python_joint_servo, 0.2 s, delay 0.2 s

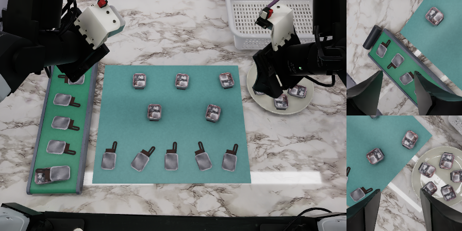R joints 9 83 71 -44 -21 -29, 336 -202 177, 45 45 -77, 71 -71 0, 60. L joints -19 81 72 -38 3 36, 361 202 206, 63 -25 -74, -69 -62 -38, 49. Camera 7 3 704, 40 0 -92, 2 -100 1
right.servo_j([0.154, 1.454, 1.245, -0.765, -0.375, -0.509])
right.gripper.move(0.060)
left.servo_j([-0.330, 1.412, 1.259, -0.669, 0.053, 0.628])
left.gripper.move(0.049)

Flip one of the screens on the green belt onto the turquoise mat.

right.servo_j([0.231, 1.380, 1.005, -0.661, -0.439, -0.614])
left.servo_j([-0.311, 1.354, 1.224, -0.882, 0.050, 0.856])
left.gripper.move(0.048)
